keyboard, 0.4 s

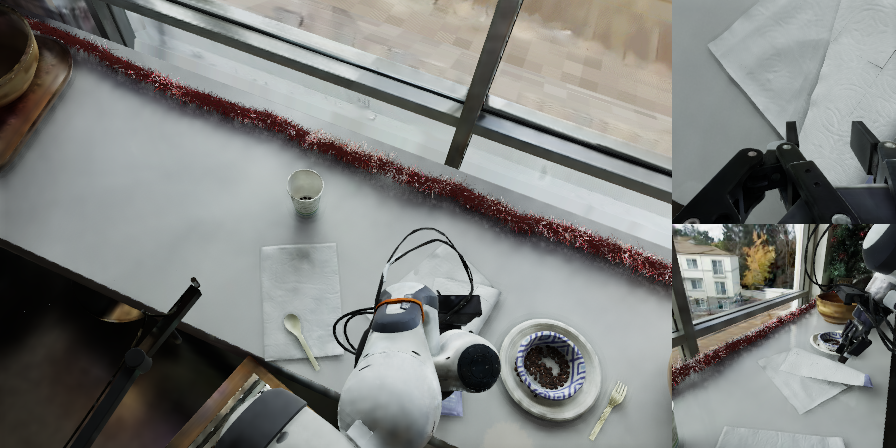R 211 1149 305, -4 94 35, 100 3 3, 44. Camera 1270, 1 89 45, 100 -1 0

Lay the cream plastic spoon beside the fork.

> a98 f4 w36 i1 q11 x1
